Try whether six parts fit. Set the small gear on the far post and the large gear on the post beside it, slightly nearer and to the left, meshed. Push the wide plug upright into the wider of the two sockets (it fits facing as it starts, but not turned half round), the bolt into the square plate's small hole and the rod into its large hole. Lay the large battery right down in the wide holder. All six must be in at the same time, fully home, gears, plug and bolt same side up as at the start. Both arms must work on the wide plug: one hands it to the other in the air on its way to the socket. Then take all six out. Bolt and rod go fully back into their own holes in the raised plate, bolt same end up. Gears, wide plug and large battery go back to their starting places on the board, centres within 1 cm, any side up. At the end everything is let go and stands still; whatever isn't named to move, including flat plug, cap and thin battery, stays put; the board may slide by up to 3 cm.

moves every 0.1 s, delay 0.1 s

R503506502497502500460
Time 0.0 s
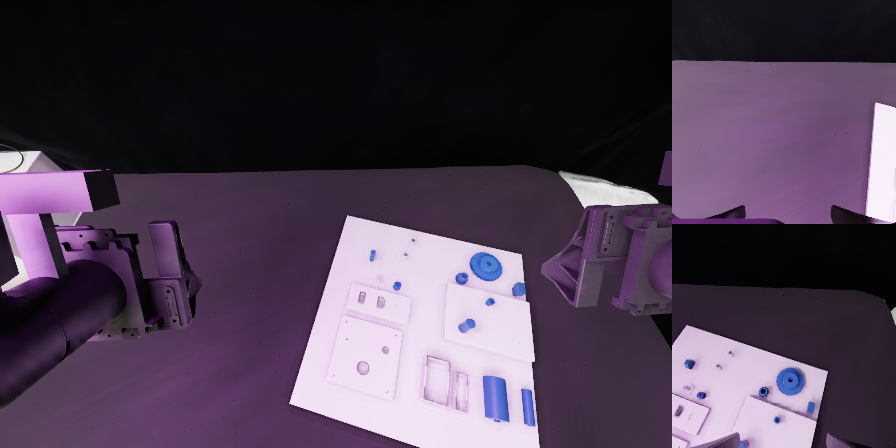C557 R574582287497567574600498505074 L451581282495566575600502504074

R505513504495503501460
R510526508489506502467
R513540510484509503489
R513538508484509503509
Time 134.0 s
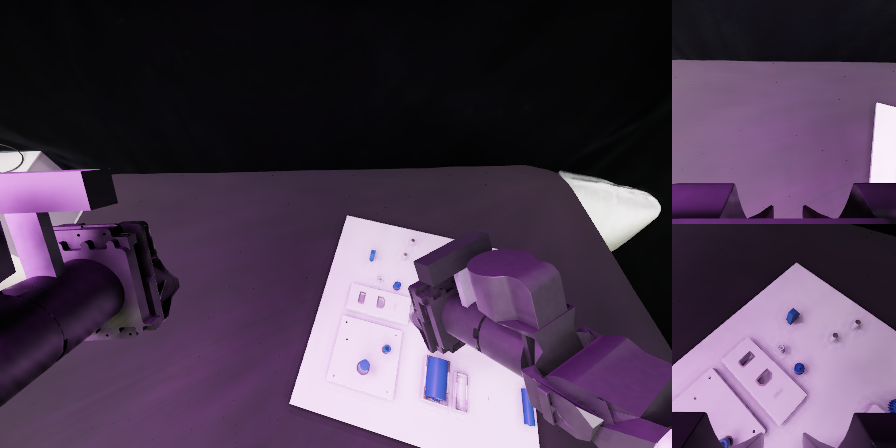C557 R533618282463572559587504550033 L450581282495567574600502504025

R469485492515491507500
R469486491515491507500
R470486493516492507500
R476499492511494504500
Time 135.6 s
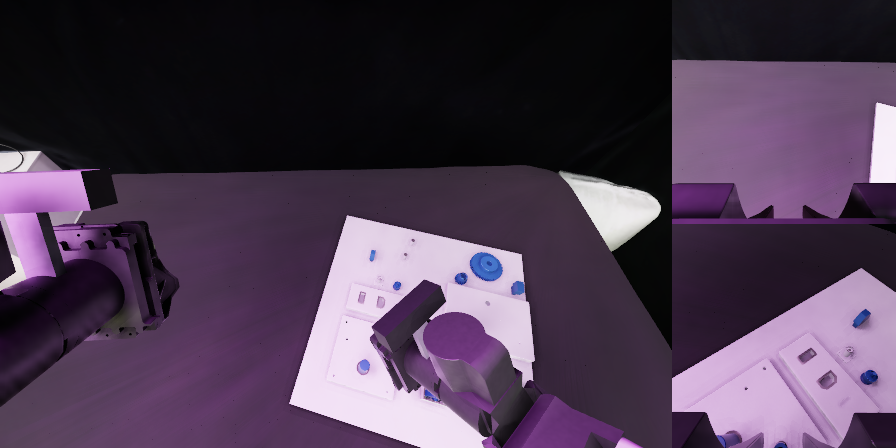C557 R521628273452566558578501563033 L450581282495567574600502504025

R502509495498499497500
R502510494498499496500
R502508495498499497500
R501506495499499497500
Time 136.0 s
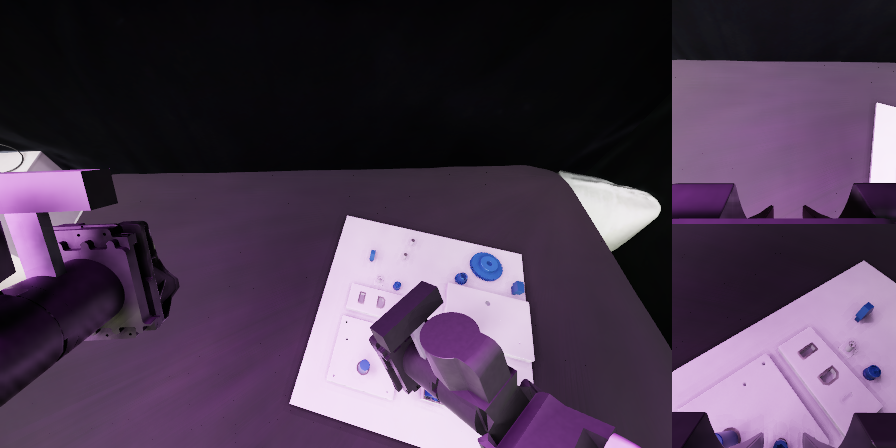C557 R521630273453568557578501563033 L450581282495567574600502504025

R501504496
R501504496
R501504496
R501504496
R501504496
R501503497
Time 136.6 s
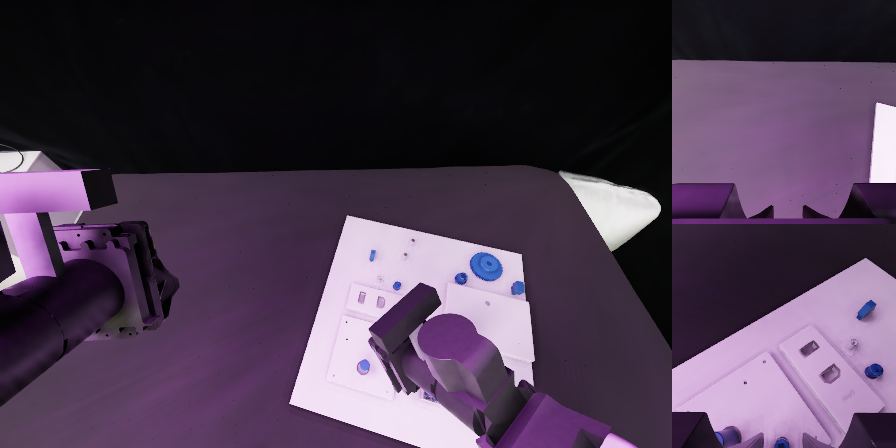C557 R521631272453568556578501563033 L450581282495567574600502504025

R502502498
hold
hold
hold
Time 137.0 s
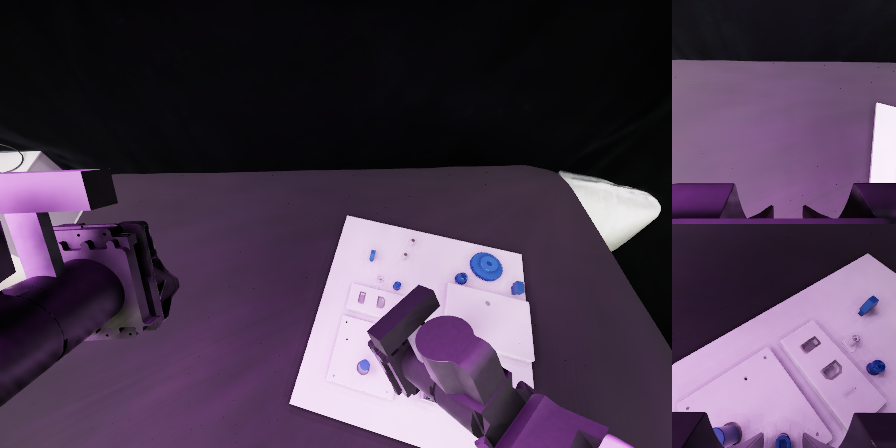C557 R521631272454569556578500563033 L450581282495567574600502504025

hold
hold
R500499500500500500468
R499499500500500501468
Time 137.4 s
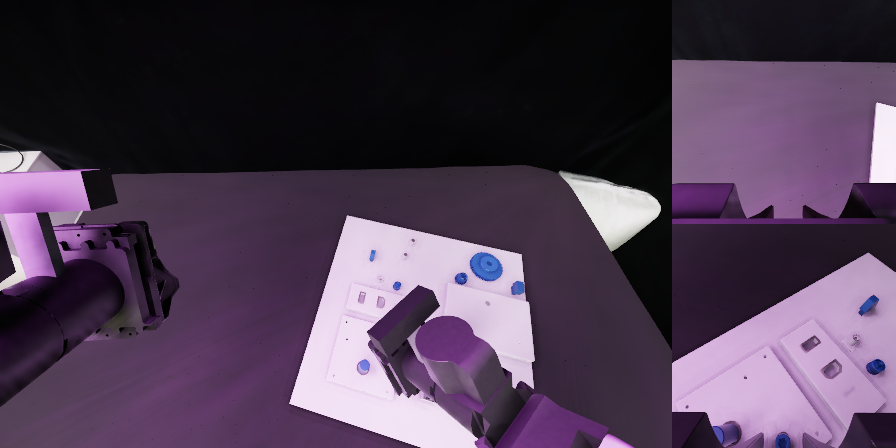C557 R521631272454569556577500563019 L450581282495567574600502504025

R499499500500500501482
R500499501500500501491
R500499501500500500491
R500499501500500500491
R499491501502500502491
R498483503504500504491
R498477503505500505491
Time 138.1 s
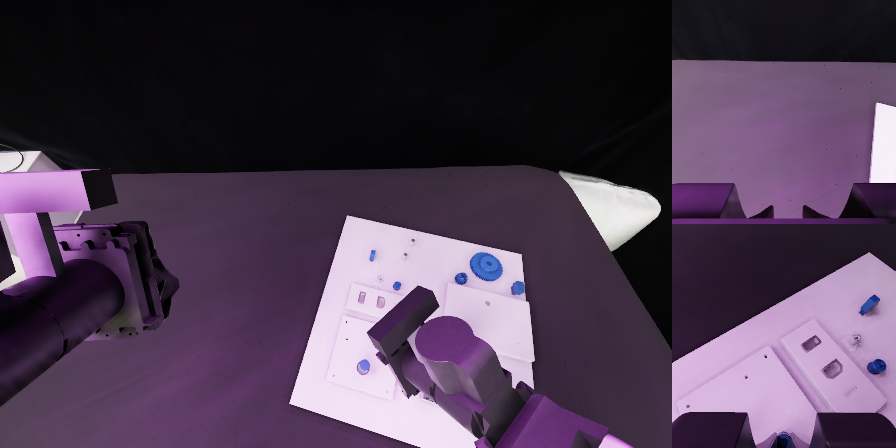C557 R521631272454569556577500564010 L450581282495567574600502504025

R498472503506500506491
R505472505506503505491
R512473507504505504491
R526480511500510502491
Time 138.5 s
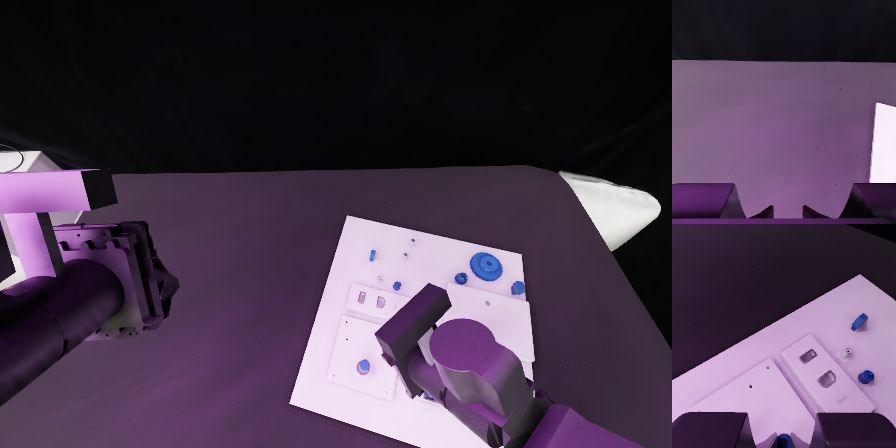C557 R522623273451563560578500563010 L450581282495567574600502504025

R537484515498513500491
R536487514497513500491
R535489514496513500491
R534491516495513500491
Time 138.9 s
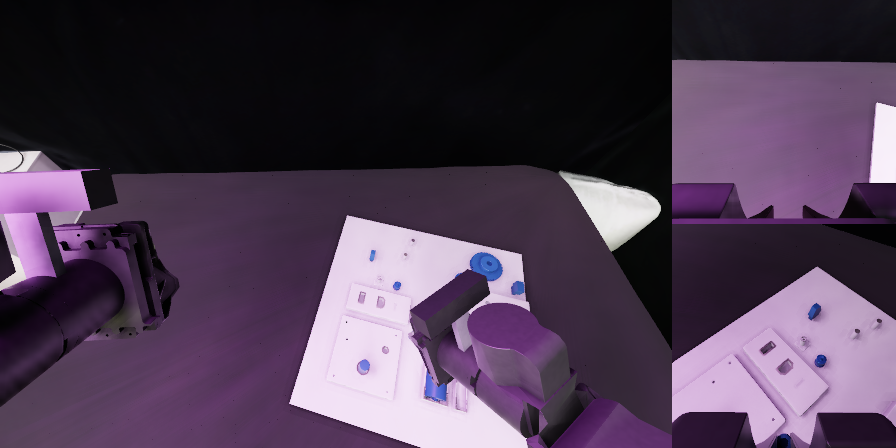C557 R534623276462567564586500551010 L450581282495567574600502504025

R535493517494513500491
R536493518495514500491
R536494517494514500491
R534495515495513500491
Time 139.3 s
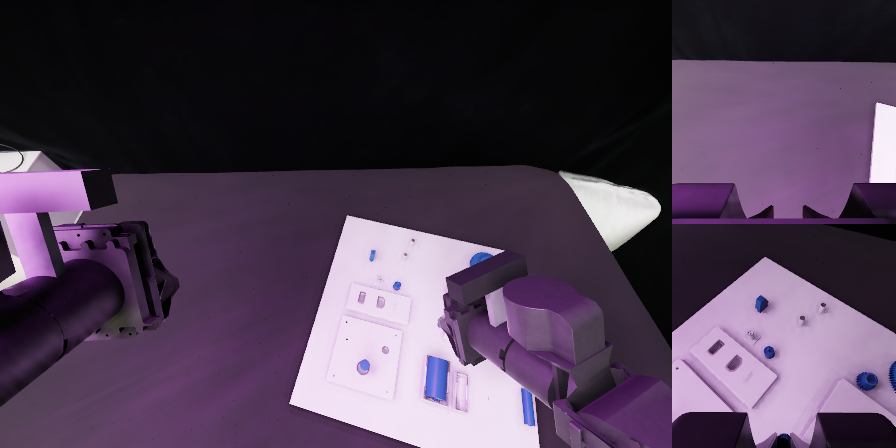C557 R548622282475571565593500536010 L450581282495567574600502504025

R536496516495513500491
R536497517495513500491
R534497517496513500491
R521496513498508501491
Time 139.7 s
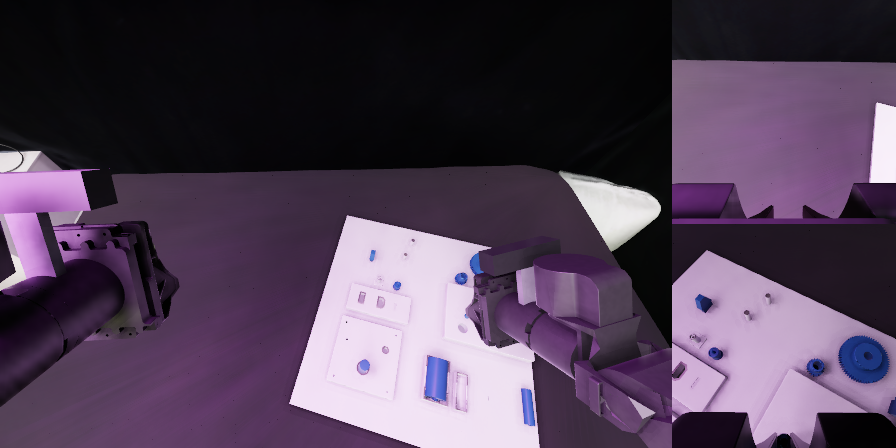C557 R561623286487576564598500521010 L450581282495567574600502504025

R517496512499507501491
R516497512499506501491
R517497514499507500491
R516496513500506500491
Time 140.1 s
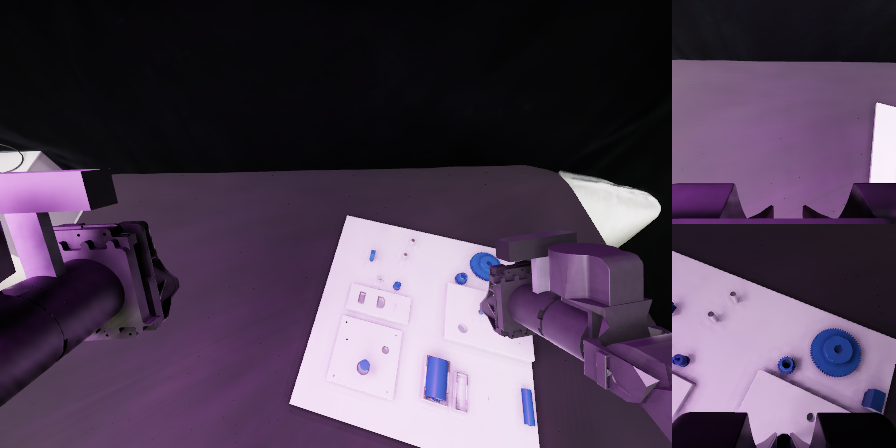C557 R567624288492578562599500513010 L450581282495567574600502504025

R512495512500505500491
R509494511501504501491
R508496511501503501491
R507498510502503501491
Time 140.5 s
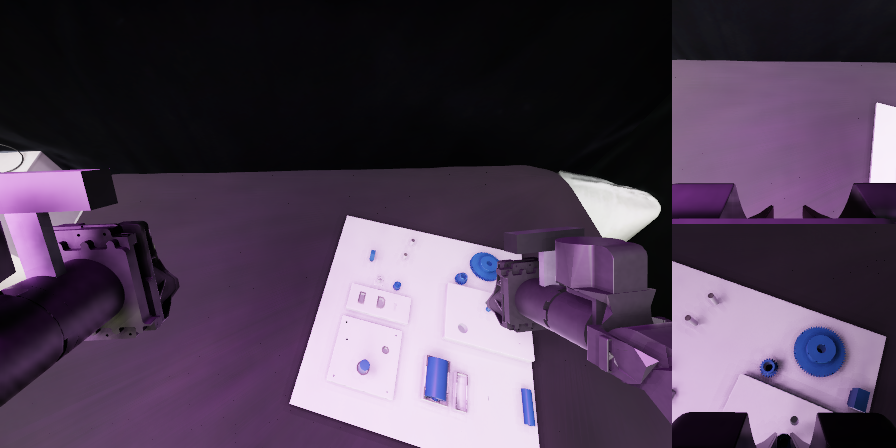C557 R570625289494579561600500510010 L450581282495567574600502504025

R506499510502503500491
R504498511502502500491
R503498511503502501491
R503497511503502501491
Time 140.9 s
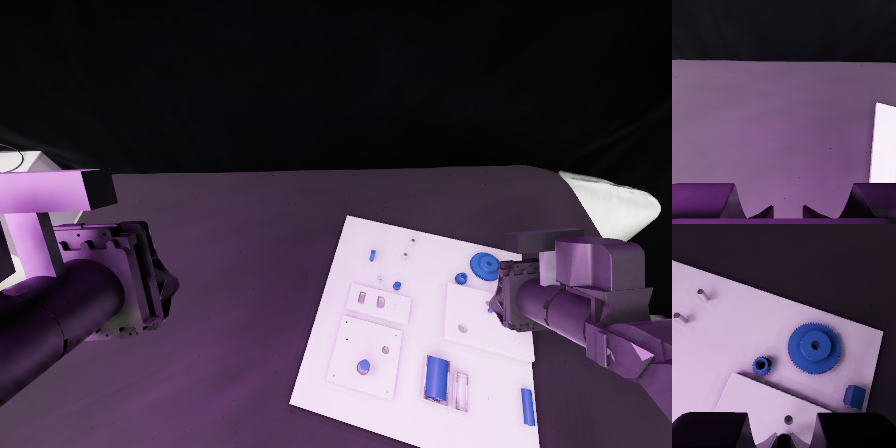C557 R571627288495581559600500509010 L450581282495567574600502504025

R503495512504502501491
R502494511504502501491
R501494511504501501491
R501494511504501501491
R501494511504501501491
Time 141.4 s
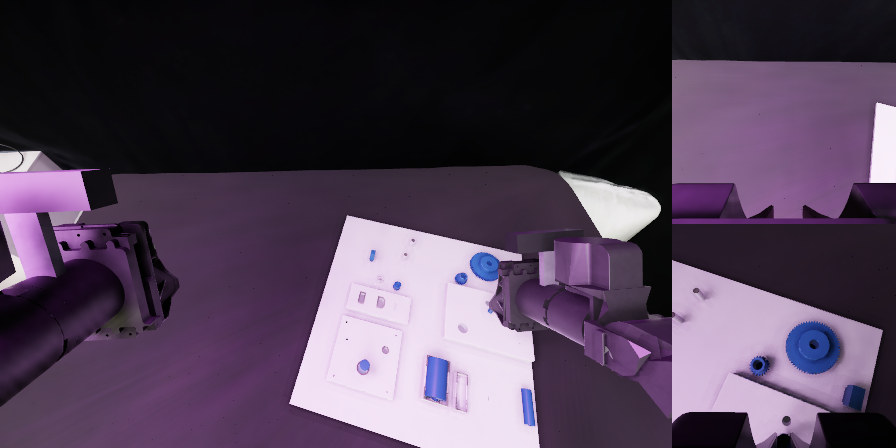C557 R571627289495580559600500508010 L450581282495567574600502504025

R501494510504501501491
R500494508503501500491
R499495506
R499496504
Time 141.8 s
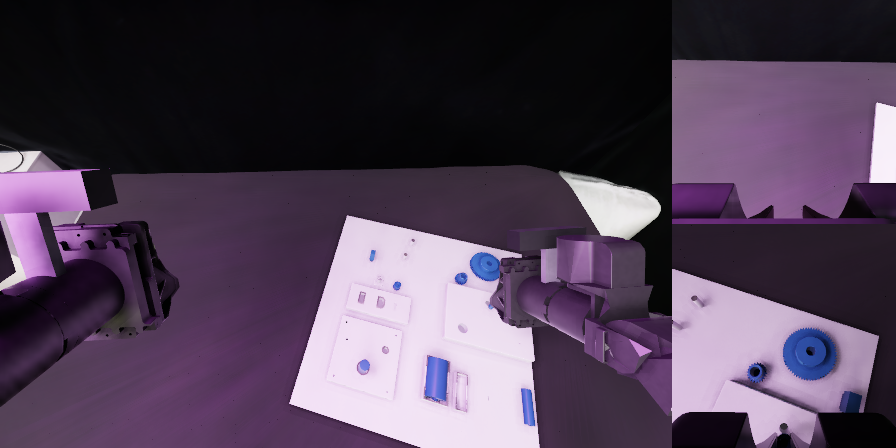C557 R572626291495579562600500507010 L450581282495567574600502504025

hold
hold
hold
hold
hold
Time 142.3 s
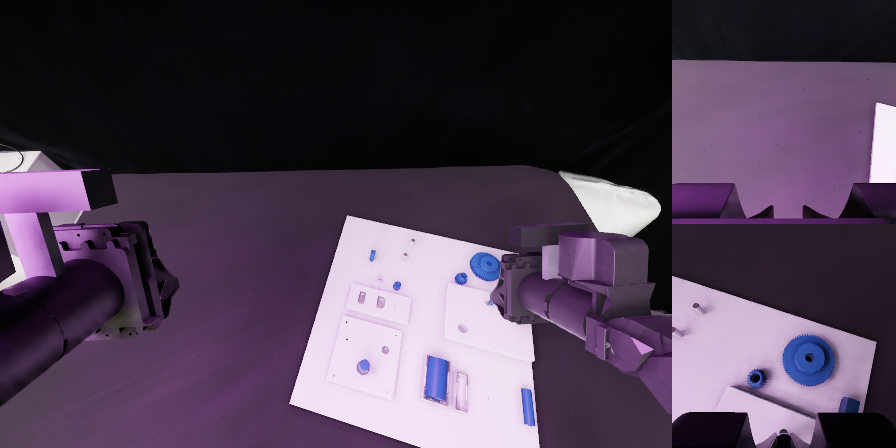C557 R572626292496578562600500507010 L450581282495567574600502504025

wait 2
R499501499
R498501498499499501491
R498502498
R498503498
R498504498498499501491
R498505498
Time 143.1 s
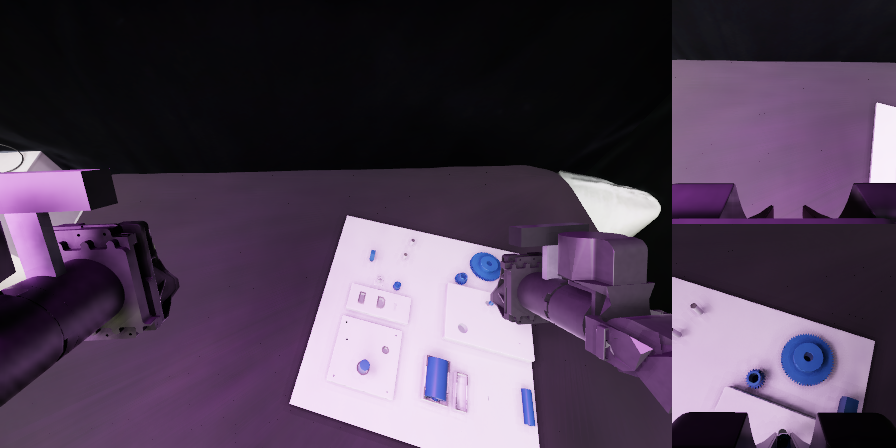C557 R572626292496578562600500506010 L450581282495567574600502504025

R498505498
R497504498498499501491
R497504498
R498505498
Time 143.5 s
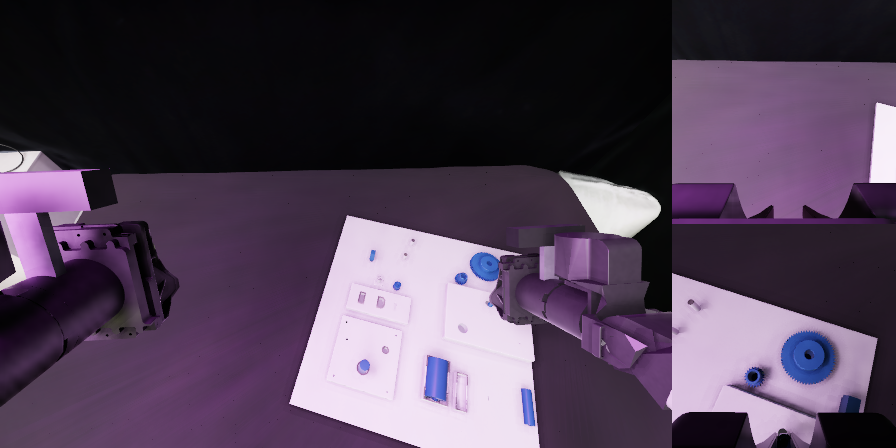C557 R572628291496579561600500506010 L450581282495567574600502504025

R498504499
R497505499
R497505500
R497505500
R498505498502498501491
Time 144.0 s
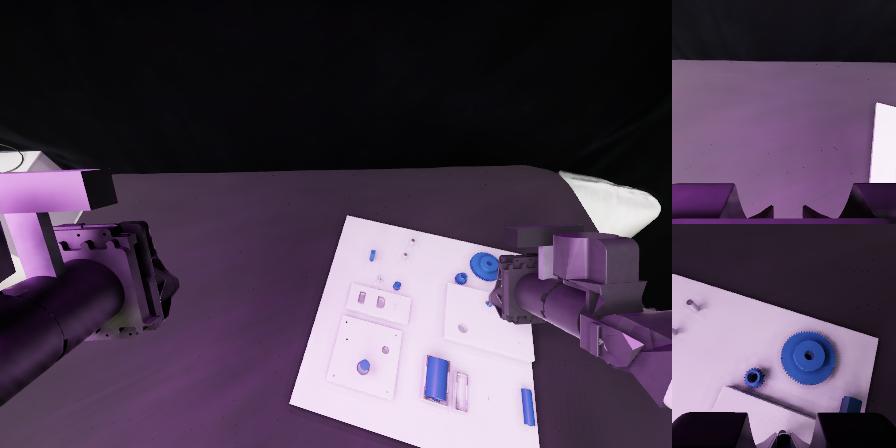C557 R572628292496579561600500506010 L450581282495567574600502504025

R498505497505499501491
R498505496507499501491
R499504494509499501491
R500500494511499501491
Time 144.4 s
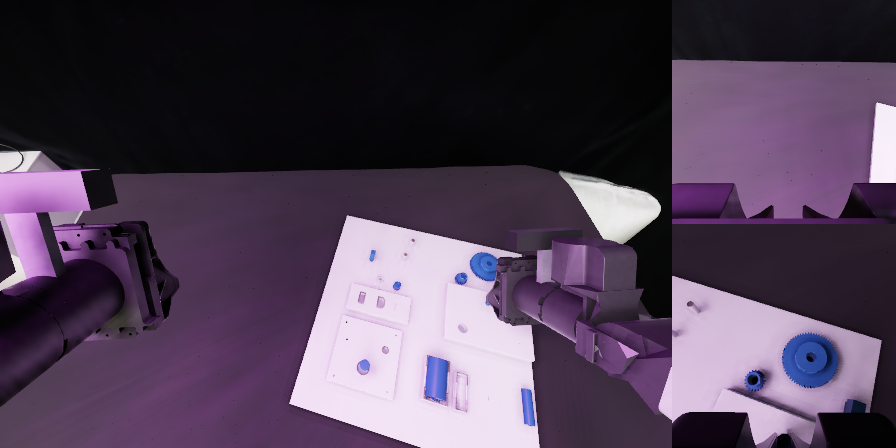C557 R571629292495576565600501506010 L450581282495567574600502504025

R500499494511499500491
R499500494508499500491
R499501494504499500491
R500504494
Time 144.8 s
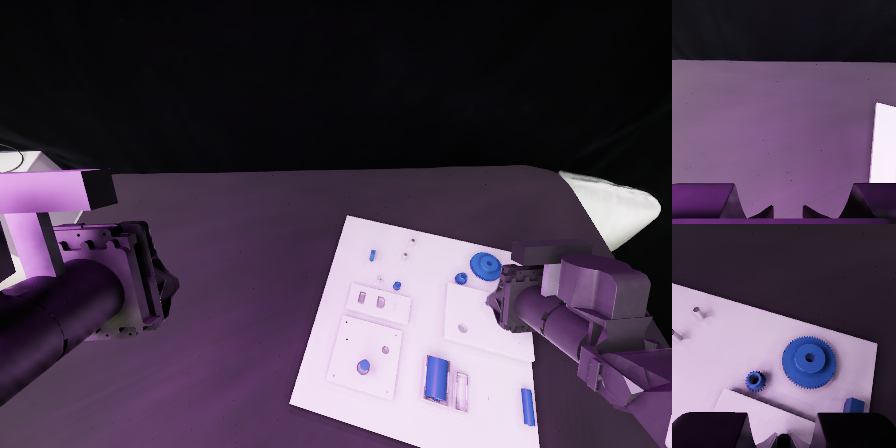C557 R572629292495570571600501506010 L450581282495567574600502504025

R500506494
R500507494
R500508495
R499508496
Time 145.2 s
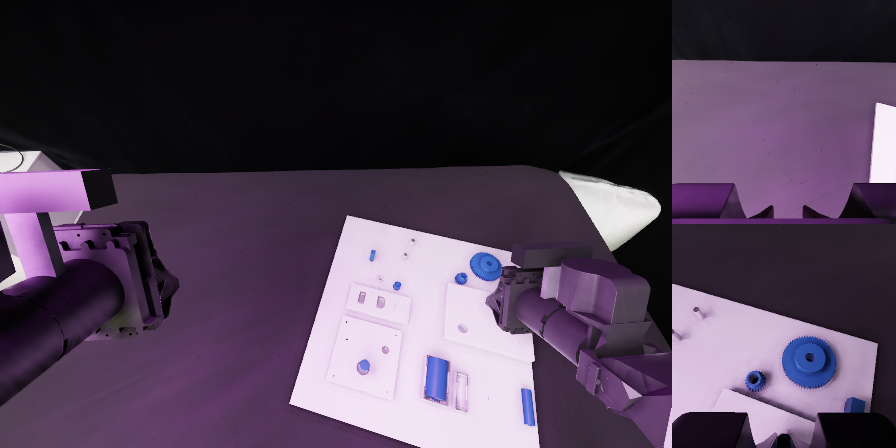C557 R572630292495569572600501506010 L450581282495567574600502504025

R499507497
R500506498
R499505499
R499504499
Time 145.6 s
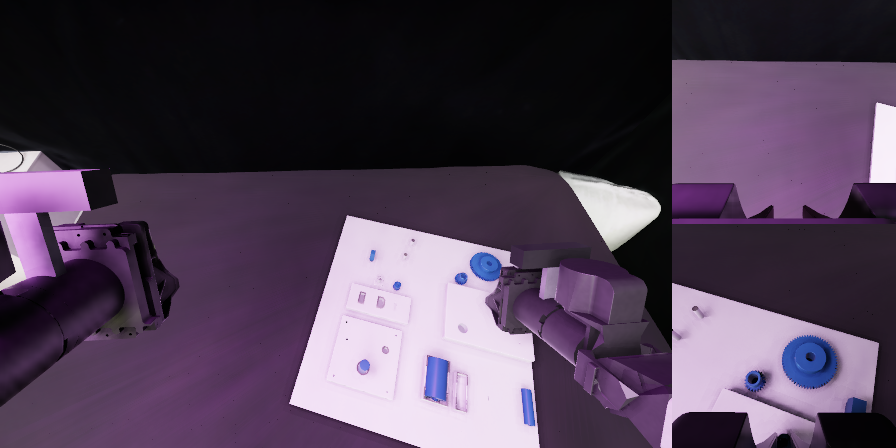C557 R572630292495569572600501506010 L450581282495567574600502504025

R500503499
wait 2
R499502499
R499502499
R499501499
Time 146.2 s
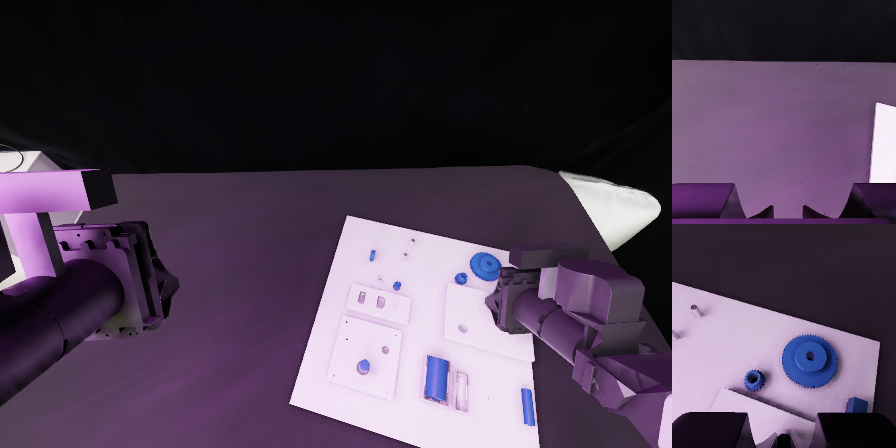C557 R572631292495569572600501506010 L450581282495567574600502504025

hold
hold
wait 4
R500500499500500500516
R500499500500500500516
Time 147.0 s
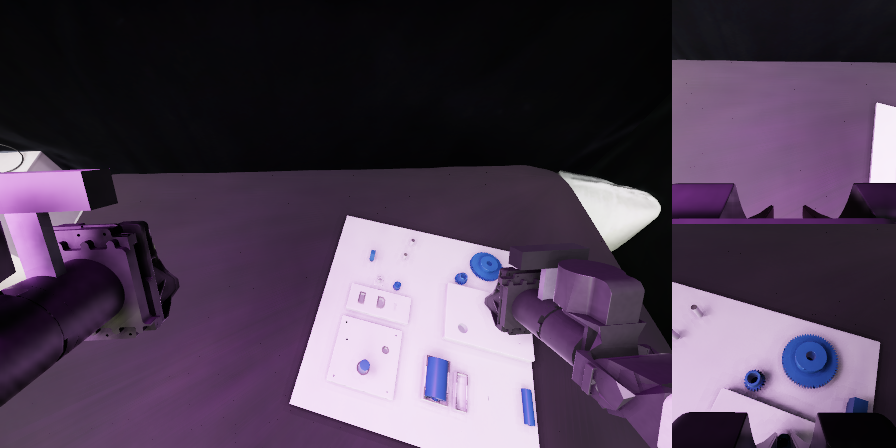C557 R572631292495569572600501506010 L450581282495567574600502504025

R500499500500500500516
R500498500
R500490499502500500500
R500481498503500500500
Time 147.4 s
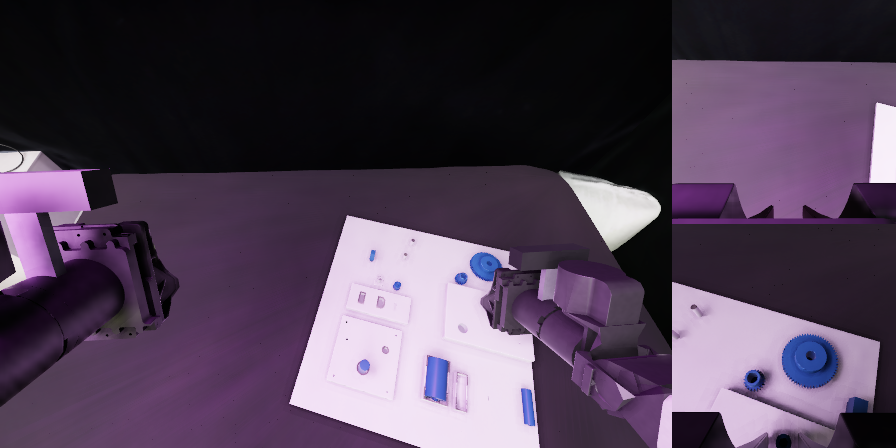C557 R572631292495569572600501506025 L450581282495567574600502504025

R499474492503500500500
R499471487
R488473481500496501500
R478476477499492501500
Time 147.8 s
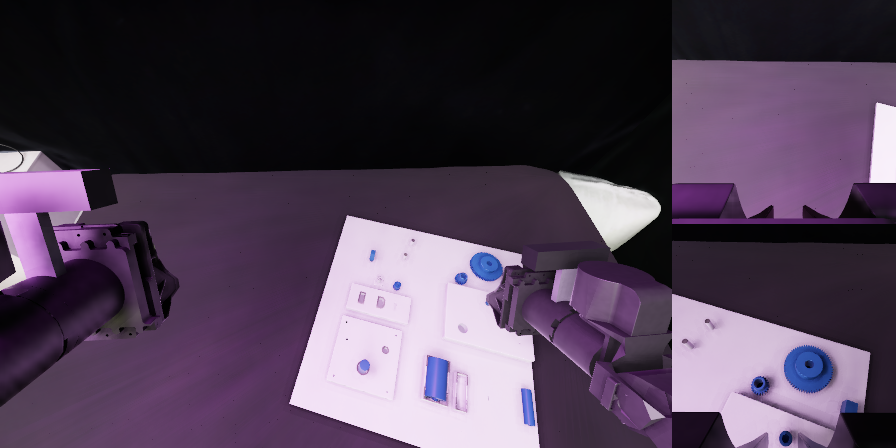C557 R571622290494564577600501507025 L450581282495567574600502504025

R467481477499489501512
R461484479499487502512
R460487480499487502506
R461490481499487502500
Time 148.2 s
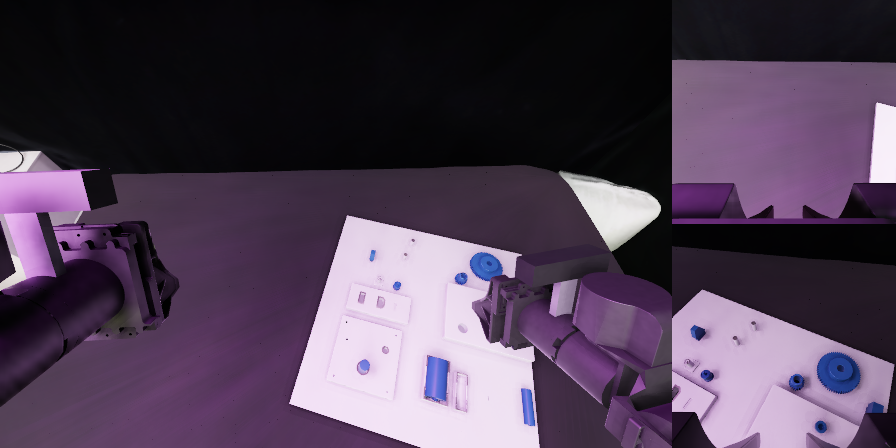C557 R558616285482562577598501522037 L450581282495567574600502504025

R460489482501487502500
R460488483501487502500
R473491487500492502500
R474495488499493502500
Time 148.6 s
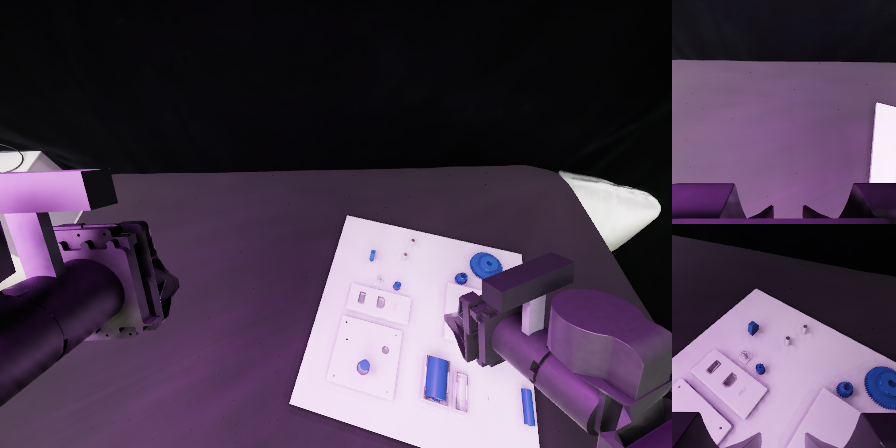C557 R545614280469559574592501538037 L450581282495567574600502504025

R470497488499491501500
R461498486499488501500
R457495486501487502500
R458493490502488502500
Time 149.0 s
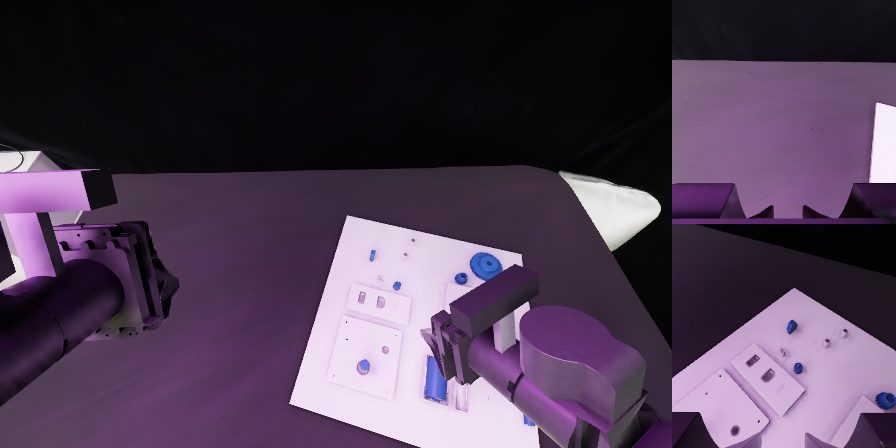C557 R534615275459560568586501551037 L450581282495567574600502504025

R463489494504490503500
R461487496505490504500
R459486497505490504500
R456486497506488504500
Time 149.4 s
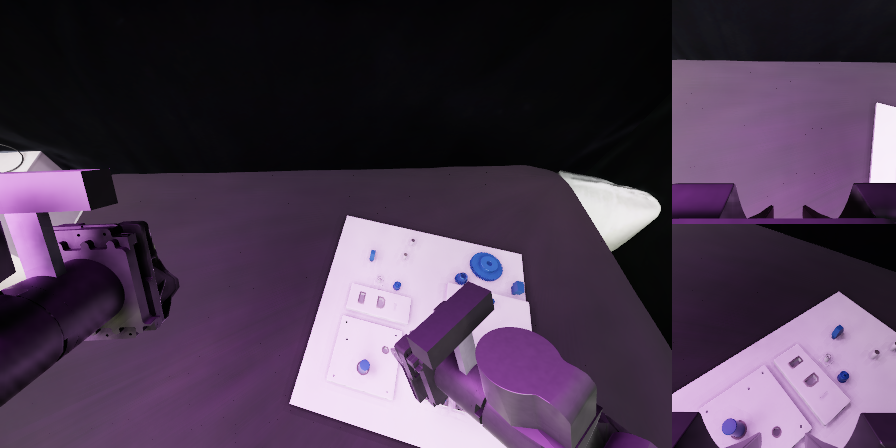C557 R522615270448559562578501563037 L450581282495567574600502504025

R455486497506488505500
R463490499505490504500
R469494500504492502500
R481499503501495500500
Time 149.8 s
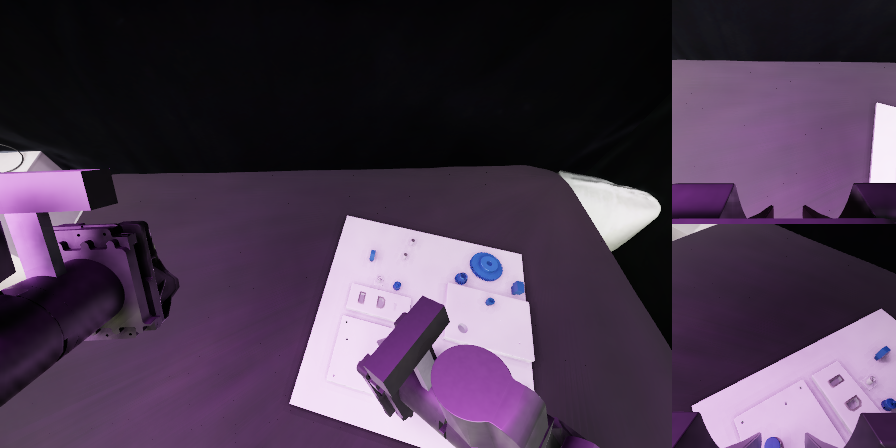C557 R511616267441557557570501572037 L450581282495567574600502504025

R489504503499498499500
R495507504498499498500
R496509503498499497500
R497510502497499497500
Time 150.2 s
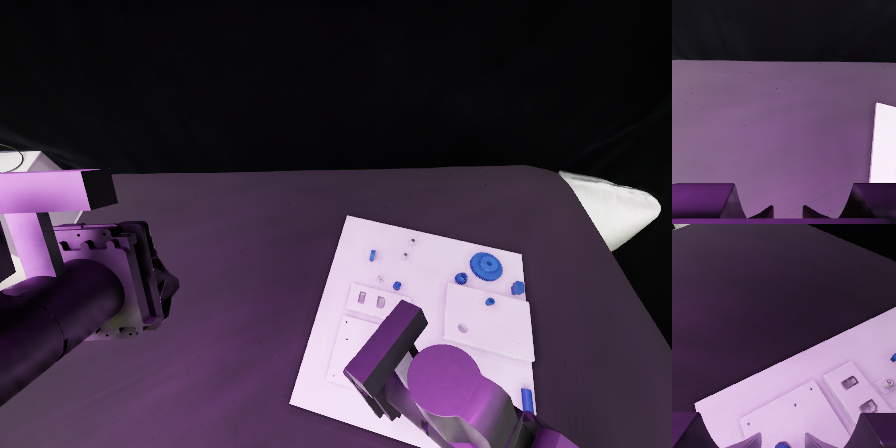C557 R510621266442560555569500573037 L450581282495567574600502504025

R498511501497499497500
R499510500497500497500
R499509500497500497500
R499507500497500497500
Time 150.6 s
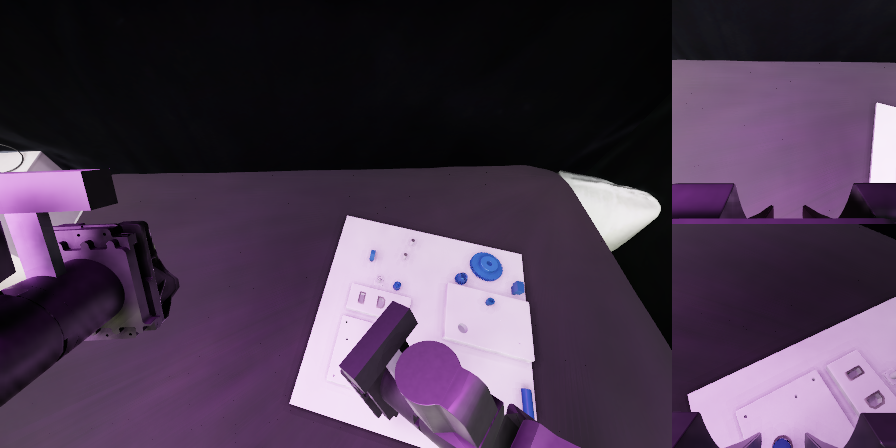C557 R510625266444564552568500573037 L450581282495567574600502504025

R499507500497500497500
R499506499497500497500
R500506499497500497500
R500504499497500498500
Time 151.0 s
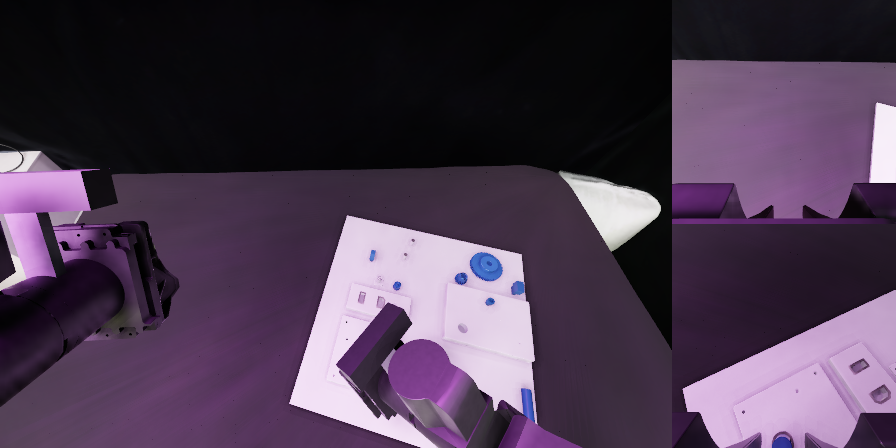C557 R511628265446567551568500573037 L450581282495567574600502504025

R500504499497500498500
R500505499497500498500
R500504500498500498500
hold
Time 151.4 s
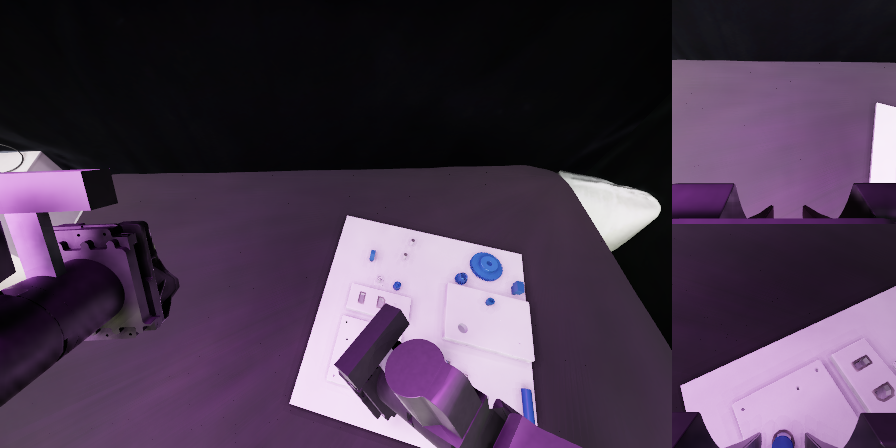C557 R511629265446568550568500573037 L450581282495567574600502504025

hold
hold
hold
hold
hold
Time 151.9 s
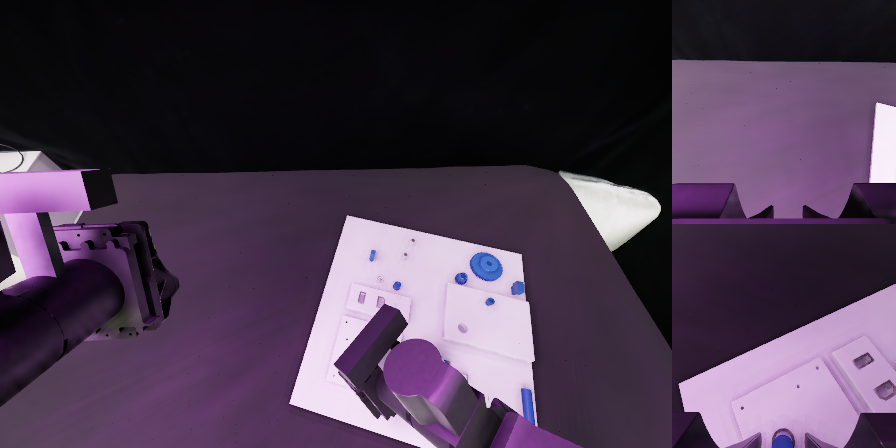C557 R511630265447569550568500573037 L450581282495567574600502504025

R499498501
R500498500499500500463
R500500500499500500463
R501500499499500500477
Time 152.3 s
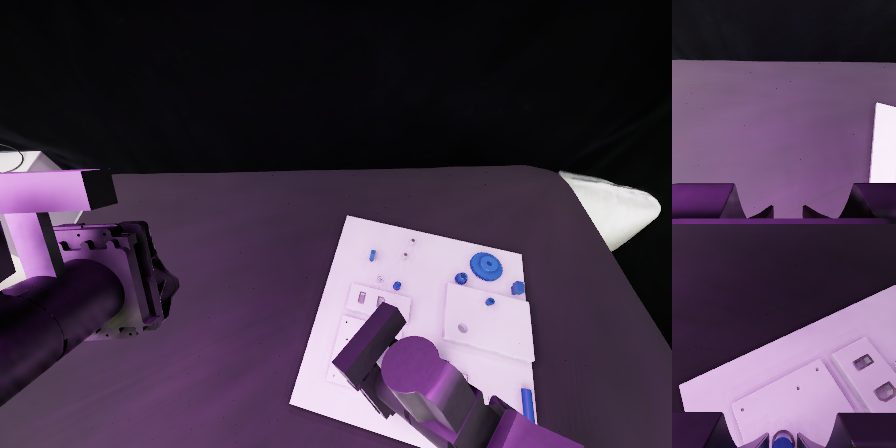C557 R511629265447569549568500573013 L450581282495567574600502504025

R500500500500500500488
R500500500500500500488
R500500500500500500488
R500492501502500502490
R499484501504500504490
R499477501505500506490
R500471502507500507490
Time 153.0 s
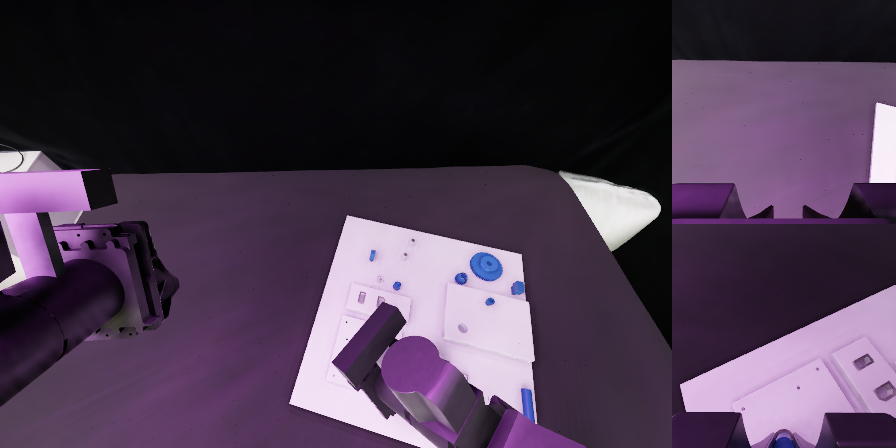C557 R511628265446568550568500573013 L450581282495567574600502504025

R510471505506504506490
R520474508504507505490
R534483510500512501490
R544491512498515499490
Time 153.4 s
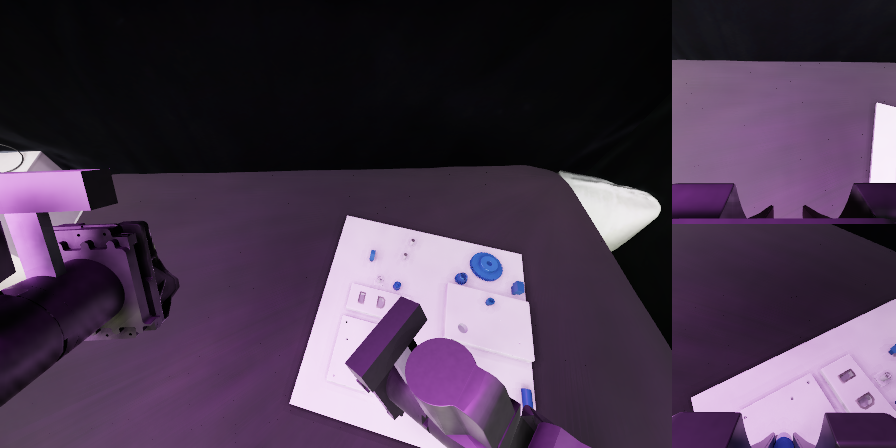C557 R514618268445561556571500570013 L450581282495567574600502504025

R546497510496515497490
R547500509495516497490
R547501509494516497490
R546500509494516498490
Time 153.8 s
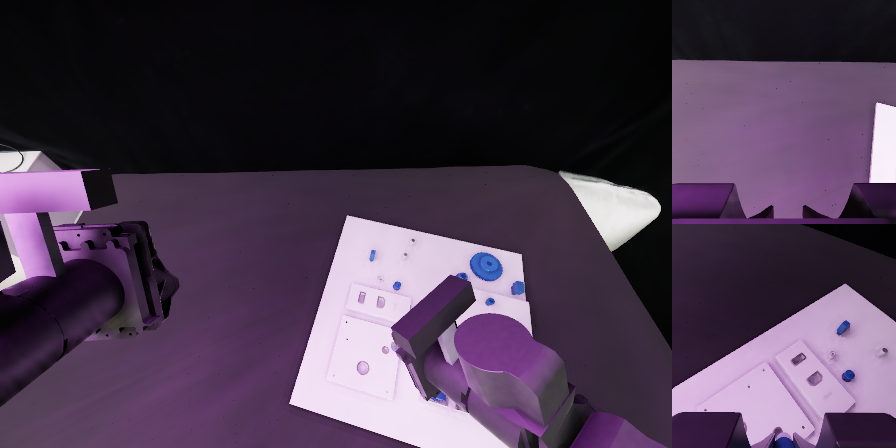C557 R528618273456566561581501558013 L450581282495567574600502504025

R546503510494516497490
R544504510494516497490
R541504511494515497490
R529503508496511498490
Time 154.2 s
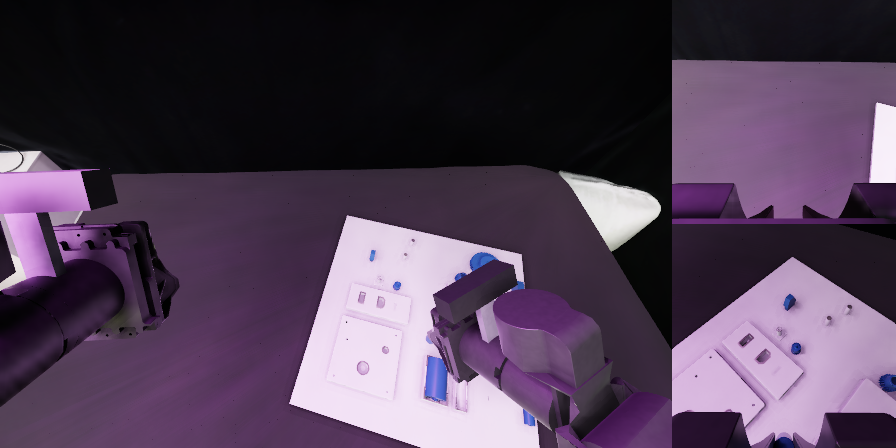C557 R542620276469572563590501543013 L450581282495567574600502504025

R525504507497509499490
R523505506497508499490
R524505507497509499490
R521504507498508499490
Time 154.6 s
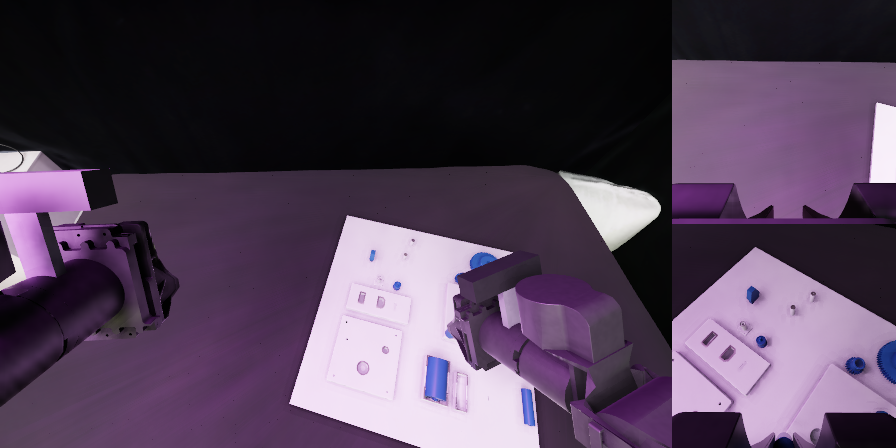C557 R550621279477574563594501534013 L450581282495567574600502504025

R516502506499506499490
R511500505500504499490
R509500505500504499490
R508502504500503499490
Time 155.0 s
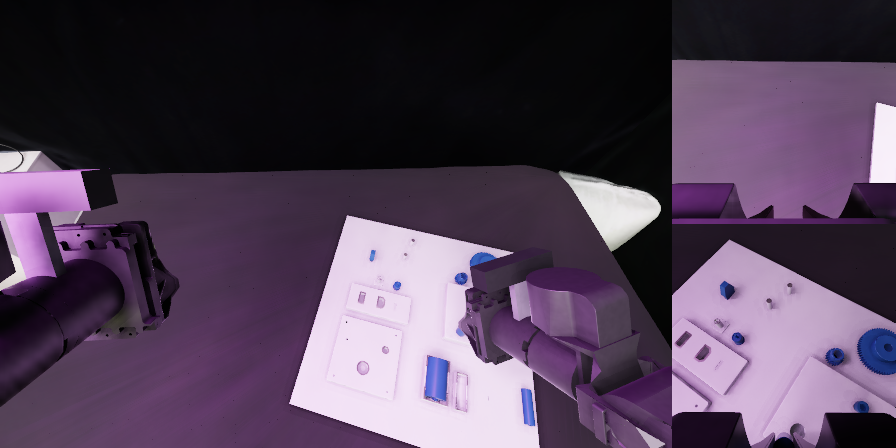C557 R554622280480576562596501529013 L450581282495567574600502504025

R509504504500504499490
R510505505501504499490
R508503504501503499490
R506503504
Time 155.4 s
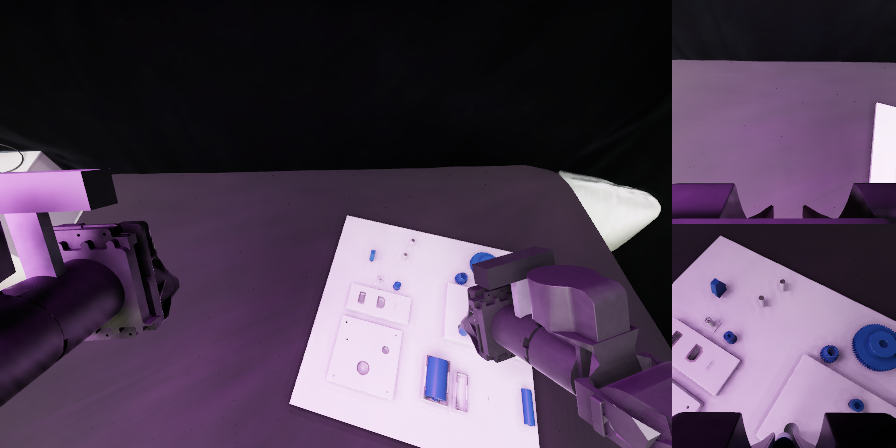C557 R555623280482577561596501527013 L450581282495567574600502504025

R504504504
R503504504
R503503504
R503502503
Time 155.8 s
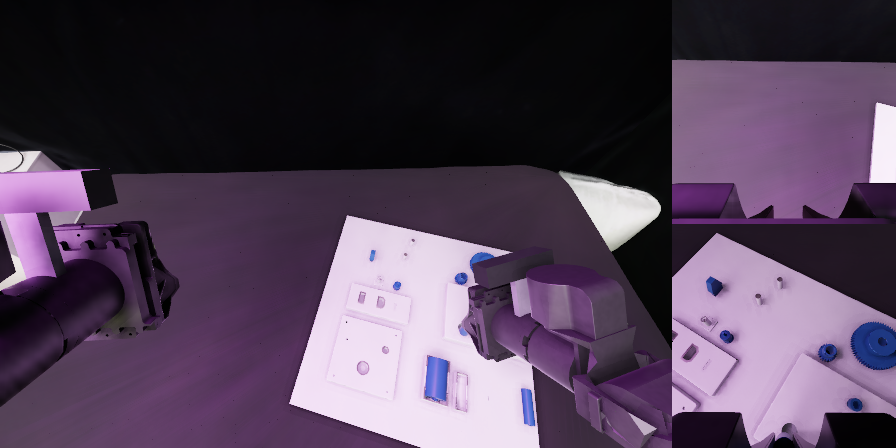C557 R556624280482577561596501527013 L450581282495567574600502504025

R503502503
R503502503
R503502502
R504503500
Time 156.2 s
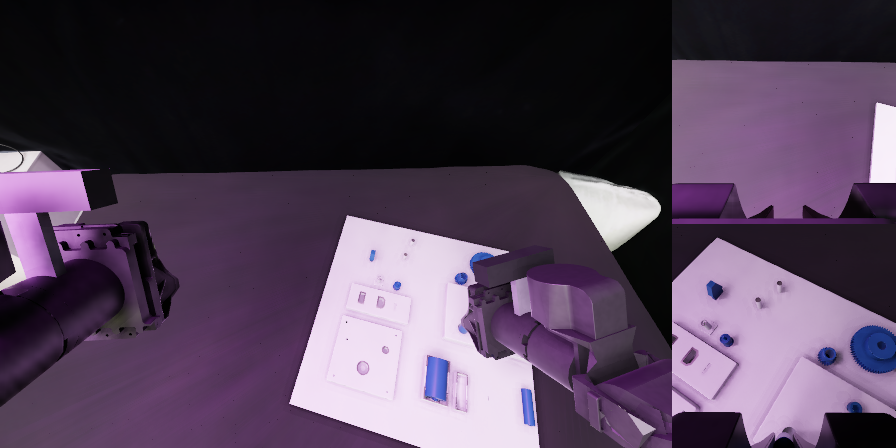C557 R556624281482576562596501527013 L450581282495567574600502504025

R503502499
R502501499
hold
hold
